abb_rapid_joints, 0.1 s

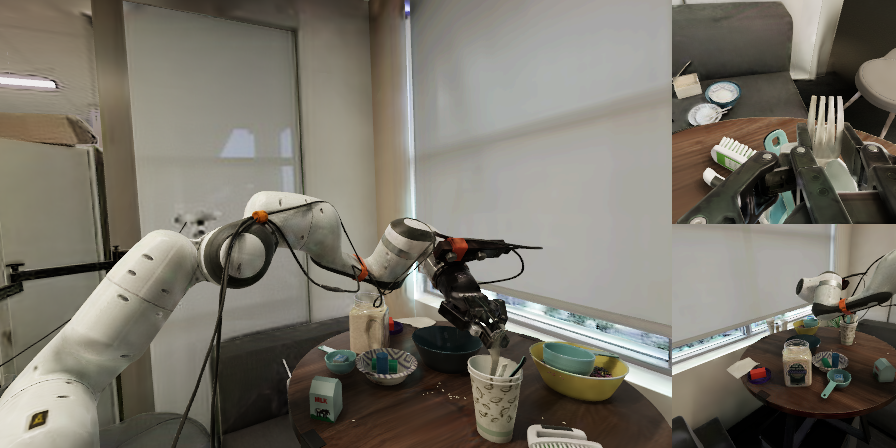R joints 12 39 -13 -65 -51 80 -72, 658 -191 177, -28 -84 -46, -96 28 5, 27. Camera 167 -568 416, 45 89 -5, 89 -45 -4
MoveAbsJ [12.3,38.8,-13.0,-65.3,-51.0,80.3,-72.5], vmax, fine, tool0;
g_MoveTo 27.1;

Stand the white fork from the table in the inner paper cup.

MoveAbsJ [12.1,38.4,-12.2,-67.7,-49.7,82.7,-68.8], vmax, fine, tool0;
g_MoveTo 0.5;
